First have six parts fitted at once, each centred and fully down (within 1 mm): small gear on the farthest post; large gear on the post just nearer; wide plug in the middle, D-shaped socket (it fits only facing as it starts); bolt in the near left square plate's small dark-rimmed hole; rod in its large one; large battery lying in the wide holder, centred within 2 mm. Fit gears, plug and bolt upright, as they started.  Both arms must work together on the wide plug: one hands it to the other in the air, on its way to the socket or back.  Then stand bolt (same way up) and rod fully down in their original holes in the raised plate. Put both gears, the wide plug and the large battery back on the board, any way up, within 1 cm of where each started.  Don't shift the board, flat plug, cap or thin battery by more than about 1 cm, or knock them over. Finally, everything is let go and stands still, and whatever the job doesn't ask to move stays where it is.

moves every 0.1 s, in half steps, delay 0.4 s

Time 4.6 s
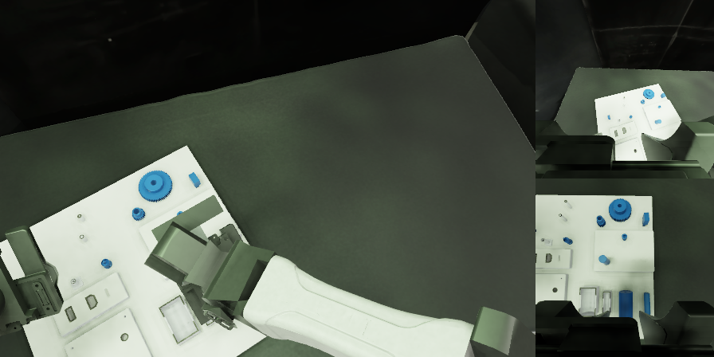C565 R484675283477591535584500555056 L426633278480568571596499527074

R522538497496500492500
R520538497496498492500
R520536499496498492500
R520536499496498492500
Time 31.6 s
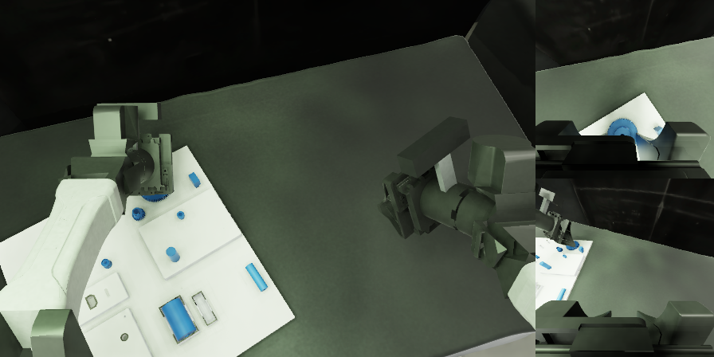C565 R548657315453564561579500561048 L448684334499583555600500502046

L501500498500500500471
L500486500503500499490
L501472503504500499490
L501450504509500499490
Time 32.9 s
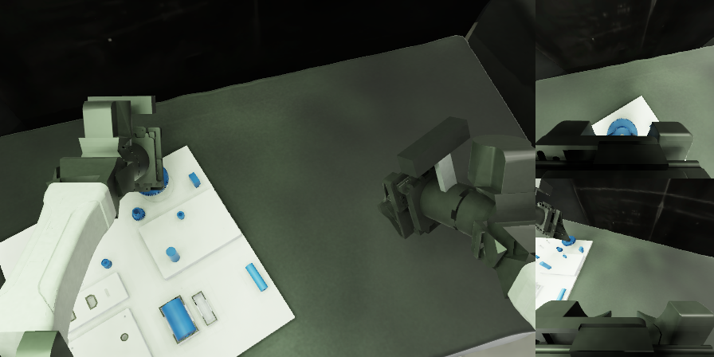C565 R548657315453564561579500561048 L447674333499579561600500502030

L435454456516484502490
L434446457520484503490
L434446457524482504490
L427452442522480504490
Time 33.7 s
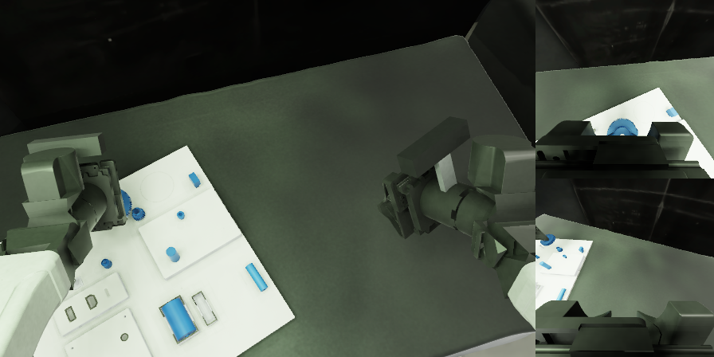C565 R548657315453564561579500561048 L433671317490572569599500514030

L460484475514490503490
L466474482514492503490
L474466491514494503490
L479466499514496503490
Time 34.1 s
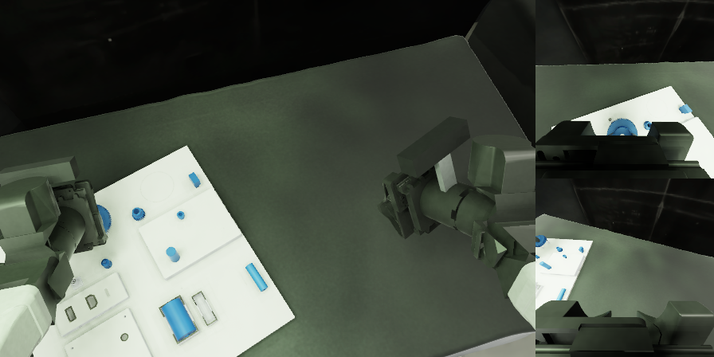C565 R548657315453564561579500561048 L426673310485569571598500521030

L484468503514498503490
L484472503512498502490
L484476503510498501490
L484478503510498501490
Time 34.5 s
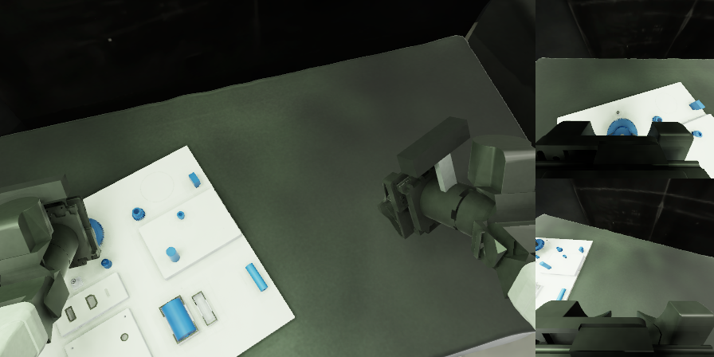C565 R548657315453564561579500561048 L422677306482568571597500525030

L486480503508498501490
L487480502508498501490
L488478504508498503490
L489478502506498502490
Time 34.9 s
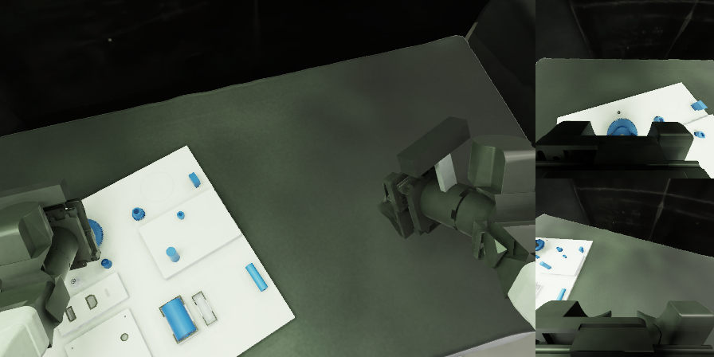C565 R548657315453564561579500561048 L422678306482566573597500525030

L488476504506498502490
L486476503506498500490
L486476503506498500490
L488476504506498502490
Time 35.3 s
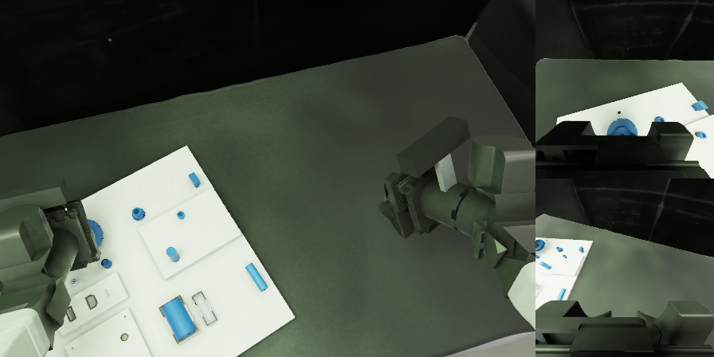C565 R548657315453564561579500561048 L422678306481566573597500525030

L494476506506500502490
L498478506506500502490
L498480506
L498486506
L499492504
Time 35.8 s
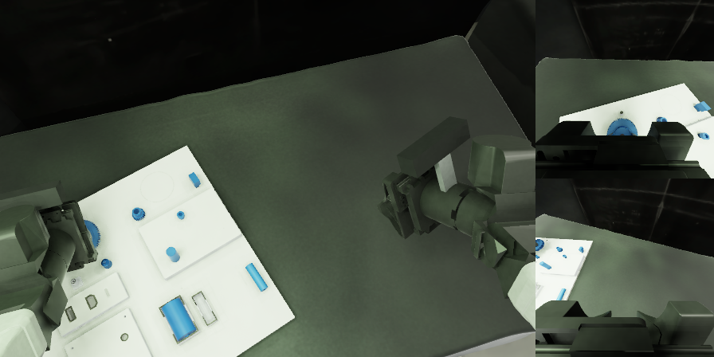C565 R548657315453564561579500561048 L420678306481566573597499526030

L499496504
L499496504
L499496504
L499496504
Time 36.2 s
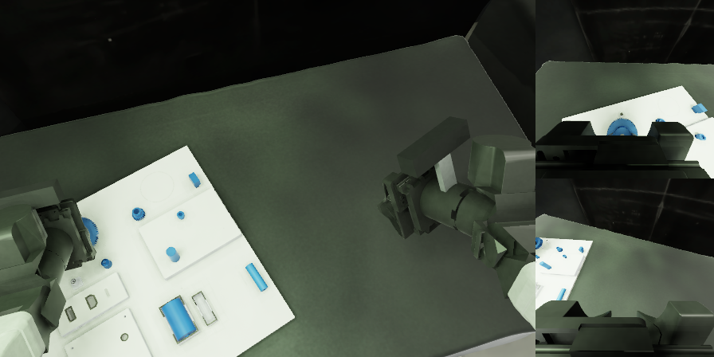C565 R548657315453564561579500561048 L420676306480564574597499526030

L499496504
L499496504
L499496504
L499496504
L499496504
L499496502
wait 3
L498504499
L496506501499498502490
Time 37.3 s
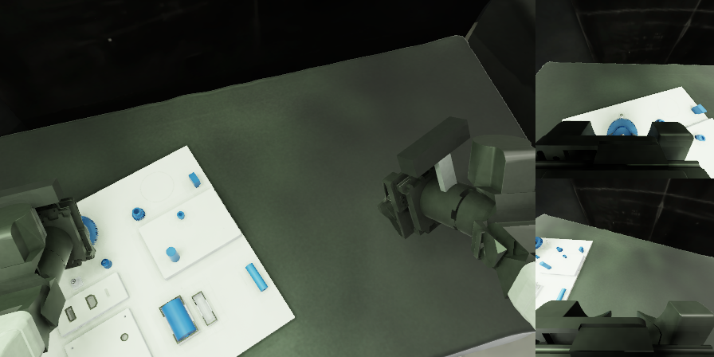C565 R548657315453564561579500561048 L420675307480564575597499526030

L496512499497498501490
L496516499
L499520497496498501490
L497526497494498500490
L498530495492498499490
L498536493490498499490
L498538495490498499490
L498542493490498499490
L499540496490498499490
L499538496492498499490
L499536496492498499490
L498534495492498499490
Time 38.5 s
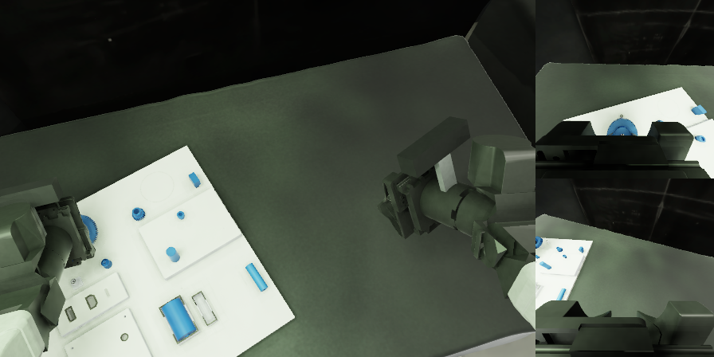C565 R548657315453564561579500561048 L420675307480564575597499526030

L499534496492498499490
L499532496492498499490
L499532496494498500490
L498526495
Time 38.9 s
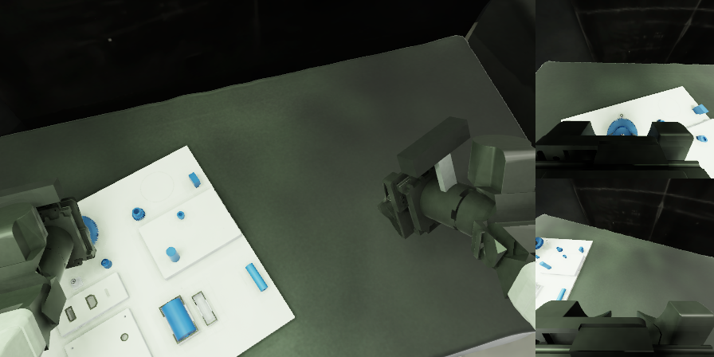C565 R548657315453564561579500561048 L420676307480564574597499526030

L499516496
L500512494
L502508494
L502508494
L502508494
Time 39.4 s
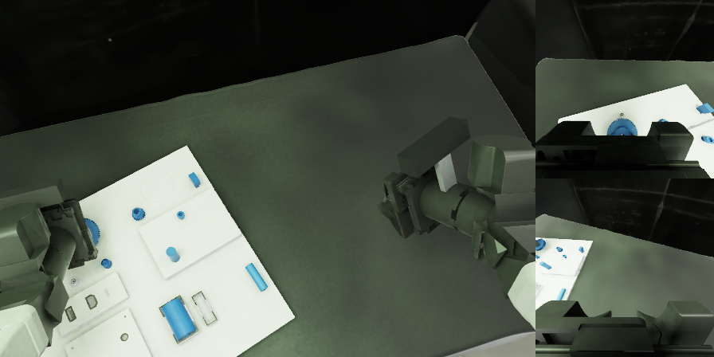C565 R548657315453564561579500561048 L420679307480566573596500527030

L502508494
L502508494
L502508494
L502508494
L501506496
L500504500
L501506498
L501508496
L501508496
L502508494496500499490
L502508494
L501508496
L501508496
L502508494
L501508496
L501508496
L501506496
hold
L501496498
L501496498
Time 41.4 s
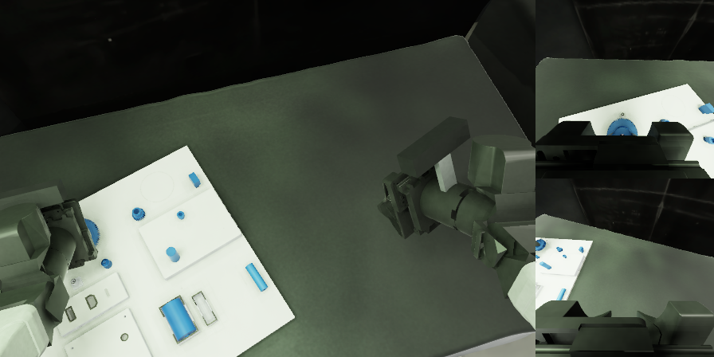C565 R548657315453564561579500561048 L419680307479566572596500527030

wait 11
L500496500
L502496501
L499500504510500501490
L497502508520500505490
L498506506510500501490
L498500506498500499490
L499500508487500495490
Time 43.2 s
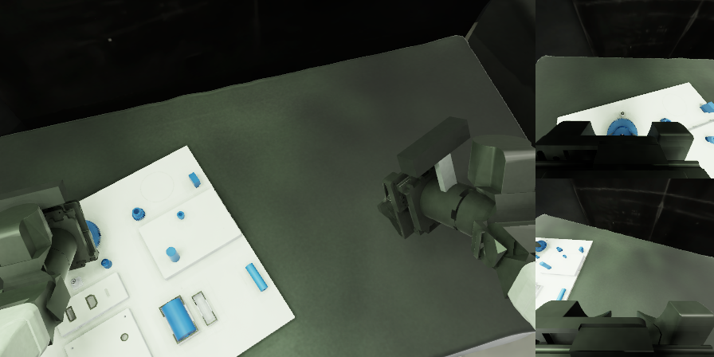C565 R548657315453564561579500561048 L420681307480566572596500527030

L498502512479500494490
L497508514473500492490
L497516516471500492490
L495522515473500492490
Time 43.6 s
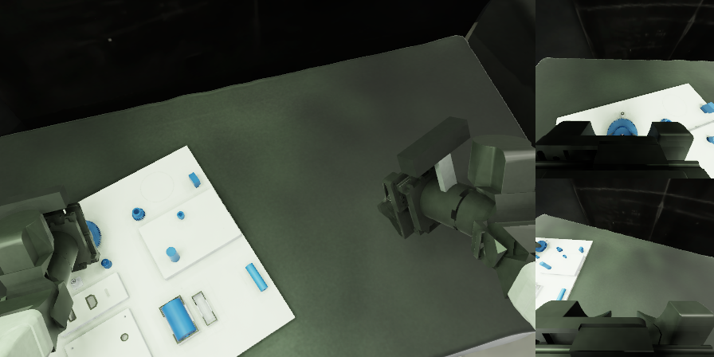C565 R548657315453564561579500561048 L420681307479565573596500527030

L495526515475500493490
L495528513482500496490
L498528512489500496490
L499526510492500497490
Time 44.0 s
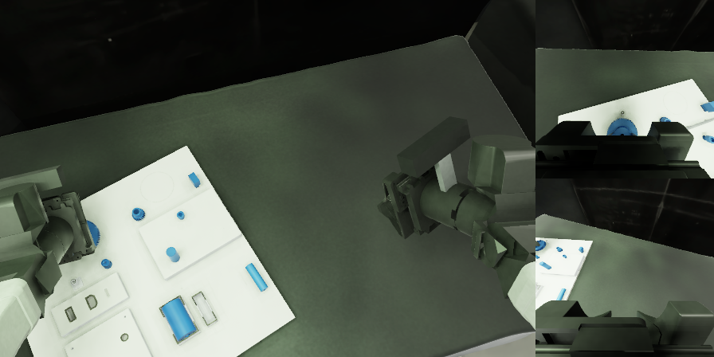C565 R548657315453564561579500561048 L420680307483578560596500527030

L499520510
L499520510
L497520509
L499520510
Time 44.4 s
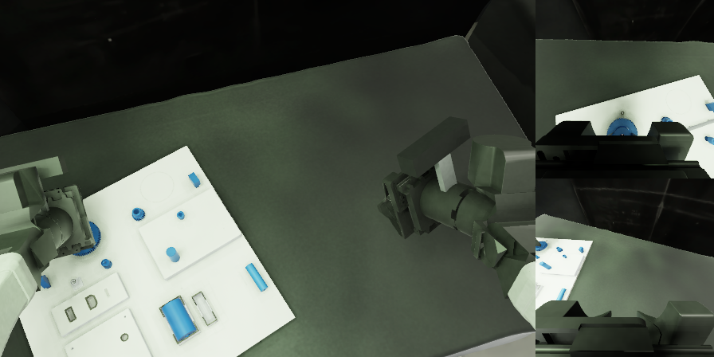C565 R548657315453564561579500561048 L419681307485583554596500527030

L499514510
L497502509
L497498509
L499498508
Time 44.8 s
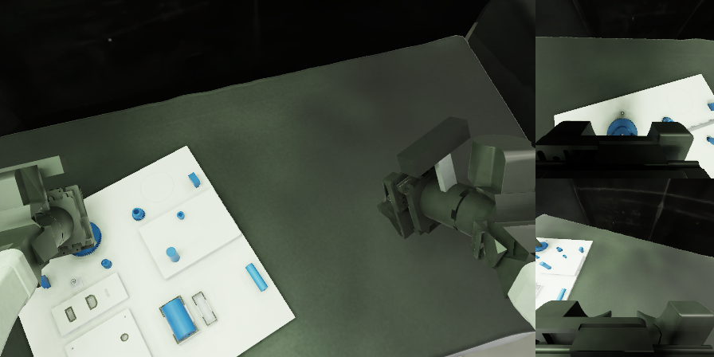C565 R548657315453564561579500561048 L419682307485584552596500527030

L499498508
L497498508
L498498506
L499498504
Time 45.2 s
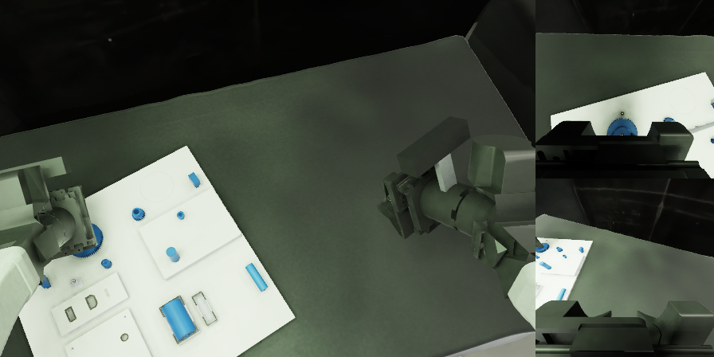C565 R548657315453564561579500561048 L419684307485585551596500527030

L499498504
hold
hold
hold
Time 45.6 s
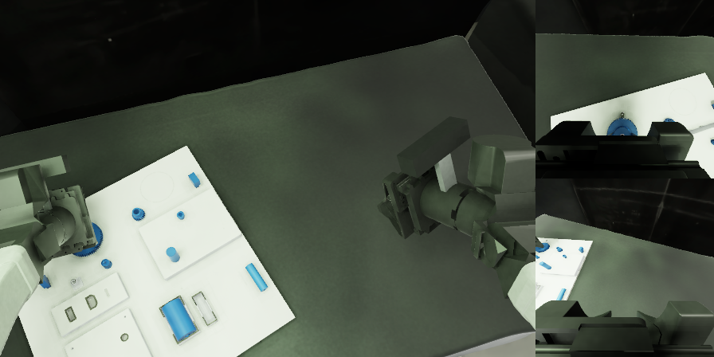C565 R548657315453564561579500561048 L419684308485585551596500527030

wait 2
L499496502
L499492502
L499492502502500501514
L499492502502500501514
L499492502502500501513
L499492502
L499492502
L499492502
L500494500
L500484500504500501505
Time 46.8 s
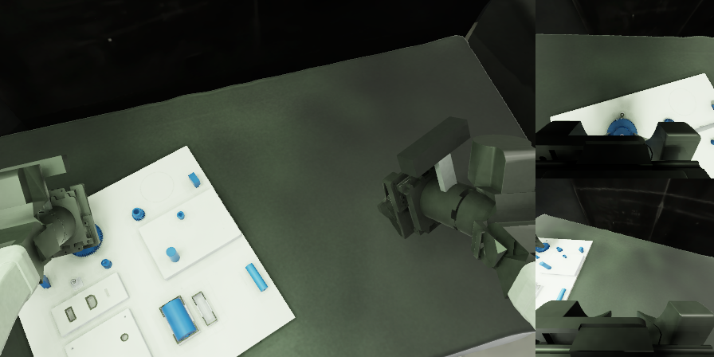C565 R548657315453564561579500561048 L419684308485584552596500527042

L500474500506500502505
L499456502509500503500
L499436504514500503500
L497416508520500505500
L497402508523500506500
L521416514509506503490
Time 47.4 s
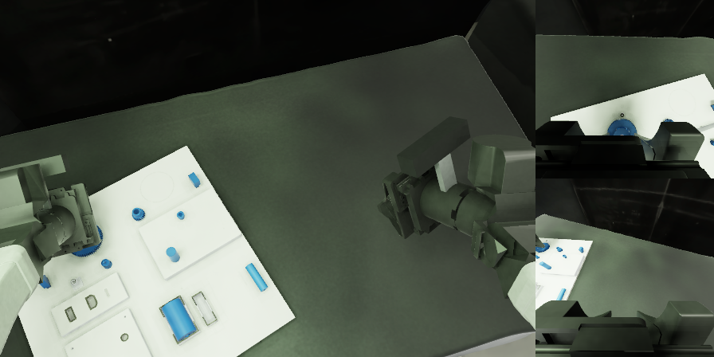C565 R548657315453564561579500561048 L419683308485584552596500527047

L543434517496512501490
L565460525484518497500
L585486535478522496500
L577516528476520496500
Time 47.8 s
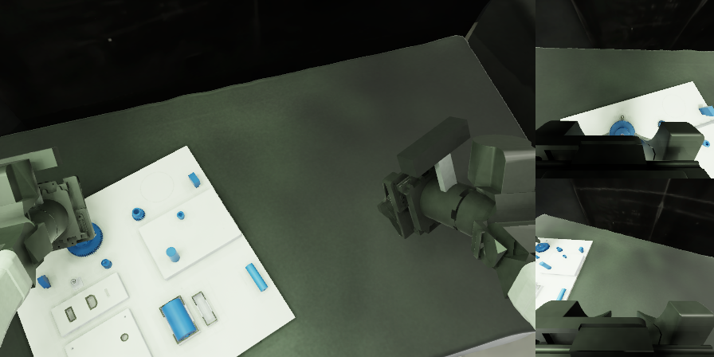C565 R548657315453564561579500561048 L419675309484581557596500527043

L565536519478518496500
L551538512482514498500
L543534511484512497500
L540530508486512497500
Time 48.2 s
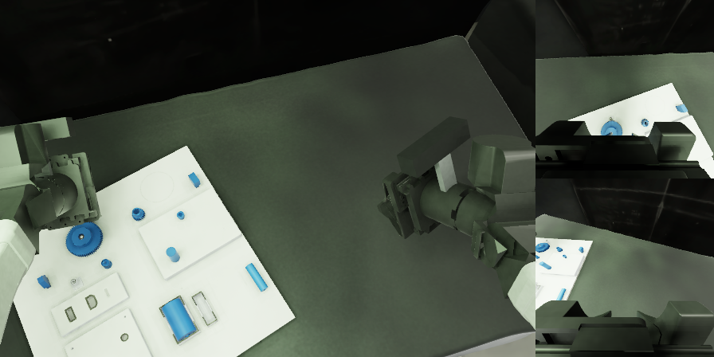C565 R548657315453564561579500561048 L428667314490585552598500519037

L536526506488510498500
L529518502490508499500
L525518501492508497500
L523518500494508498500
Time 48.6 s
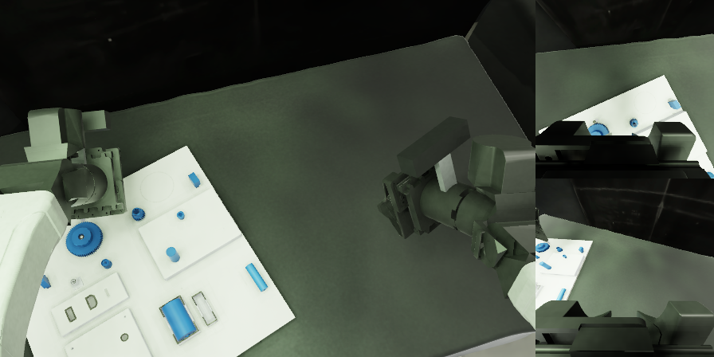C565 R548657315453564561579500561048 L435672317494590543599500513037

L522522497492508497500
L524524498492508497500
L526524499492508497500
L525520496492508497500
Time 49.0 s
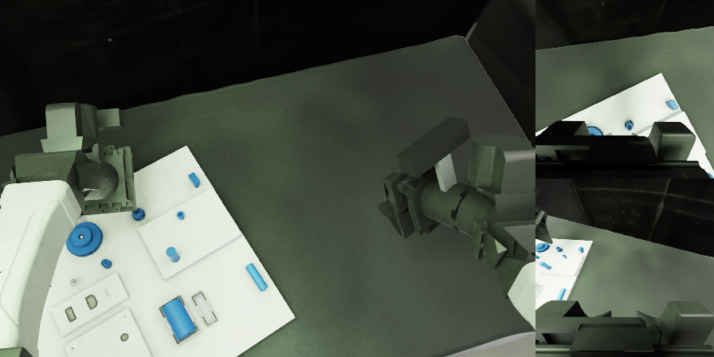C565 R548657315453564561579500561048 L438675318495591540599500511037

L521514495494506498500
L517510495494506498500
L515508495496506499500
L515508495496506499500
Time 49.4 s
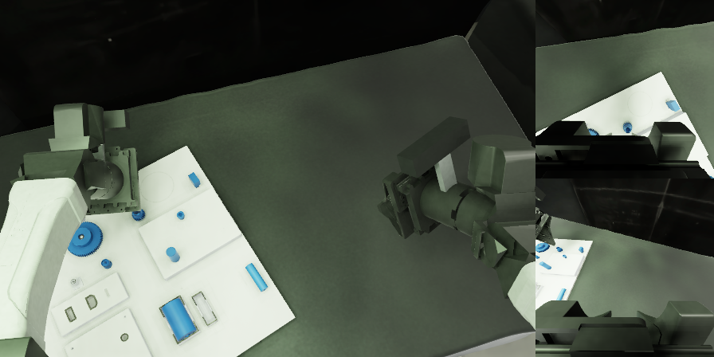C565 R548657315453564561579500561048 L439677319496592539600500509037

L515510493496506499500
L513508494496504499500
L509508493
L505508493
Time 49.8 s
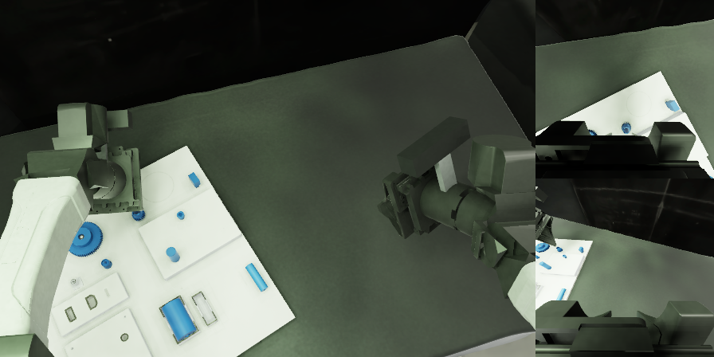C565 R548657315453564561579500561048 L440677319496592538600500509037

L501506496
L499506496
L499506496
L501504496
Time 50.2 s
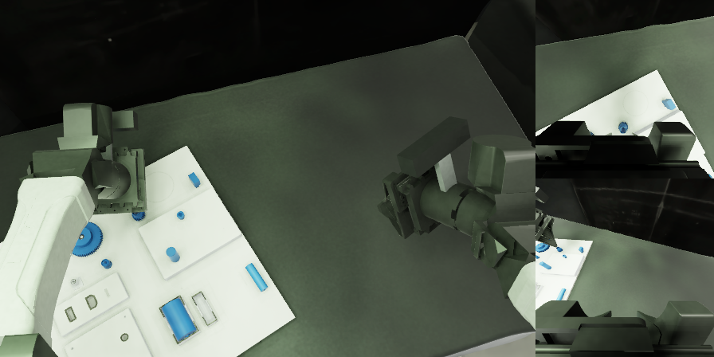C565 R548657315453564561579500561048 L441678319498592538600500507037

L501504496
L499504496
L499504496
L499504496
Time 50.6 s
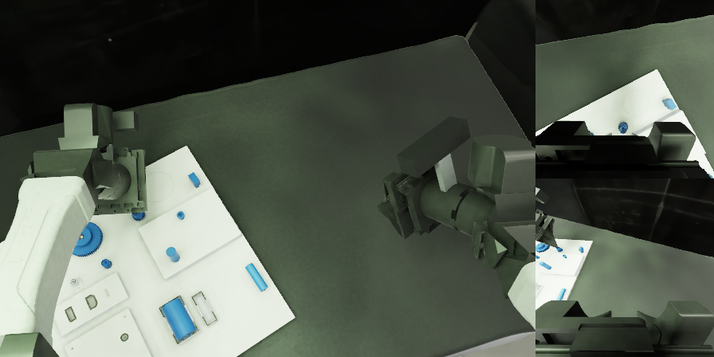C565 R548657315453564561579500561048 L441678318498593538600500507037

L499502496
L501502498
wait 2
L500508500
L500516500
L502520501
L501520504
L500518506
L500520506
L499520508
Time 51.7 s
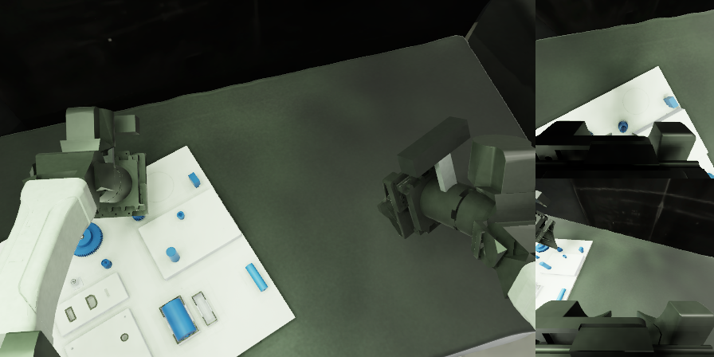C565 R548657315453564561579500561048 L442680317498593536600500507037

L499514508
L498508506
L498502506
L500500506
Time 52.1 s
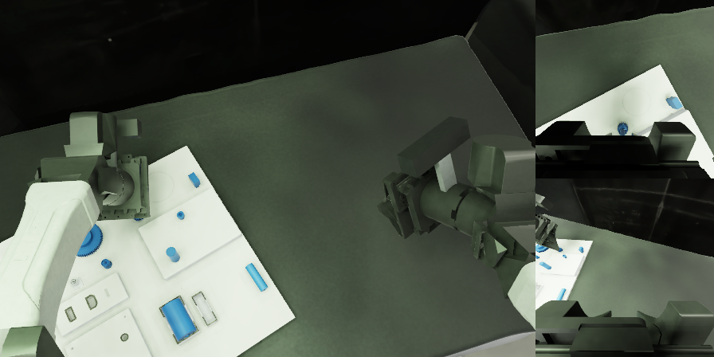C565 R548657315453564561579500561048 L442683318498593536600500507037

L497500508
L497500508
L498500506
hold
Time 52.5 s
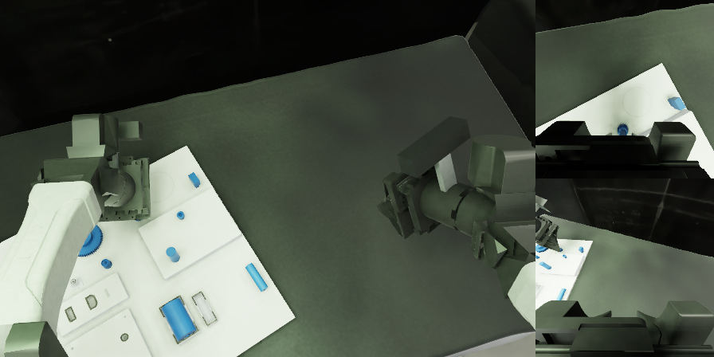C565 R548657315453564561579500561048 L442684317498593536600500507037

hold
hold
hold
hold
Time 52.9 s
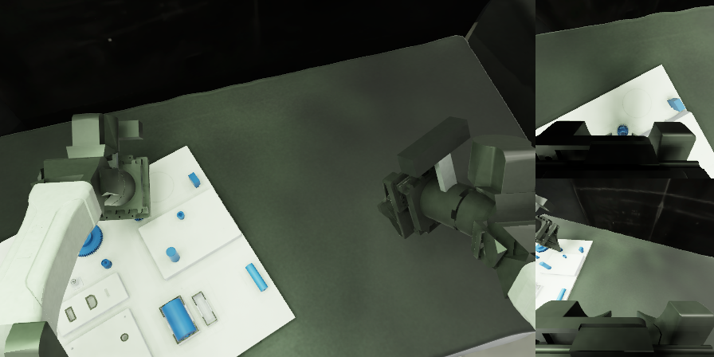C565 R548657315453564561579500561048 L442684318498593537600500507037

hold
L499498502500500500463
L499498502500500500463
L499498502500500500478
L501498503501500498488
L501498503501500498488
L501498503501500498488
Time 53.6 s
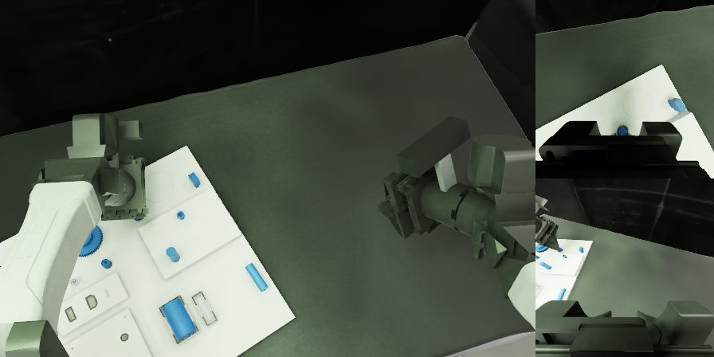C565 R548657315453564561579500561048 L442684318498593537600500507017

L501486503503500499490
L501474503504500499490
L501454503511500500490
L501434504515500501490
L502408507519500500490
L501384509525500501490
L476386502529494502490
L449398494528488504490
L427432485525484502490
L406462477522478504490
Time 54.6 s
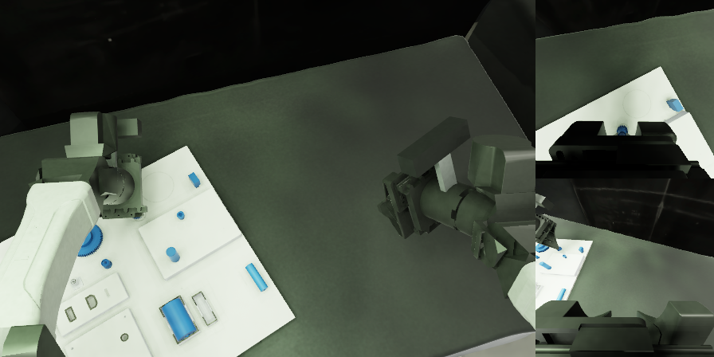C565 R548657315453564561579500561048 L441681319497592539600500507012

L406478473518478502490
L437476475514486503490
L451476483514490503490
L460474488516490503490
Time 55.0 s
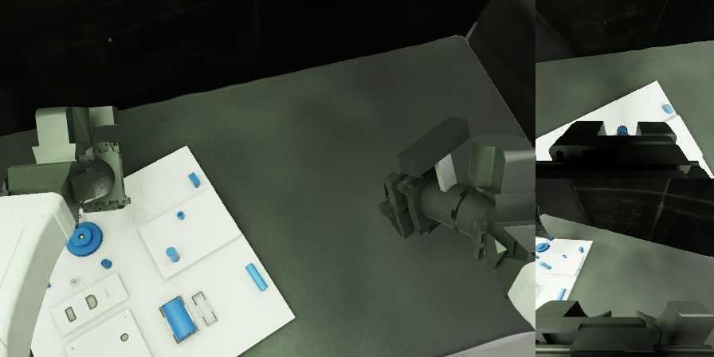C565 R548657315453564561579500561048 L435671320494586551599500512012

L460478486516492503490
L459480483514492503490
L465476485512492502490
L474470489510494501490
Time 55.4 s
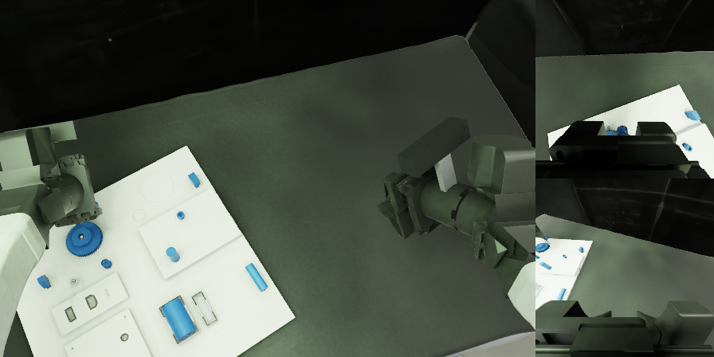C565 R548657315453564561579500561048 L424674317489583554598500521012

L485468495510498501490
L489470496510498501490
L491476495510498501490
L489480494508498501490
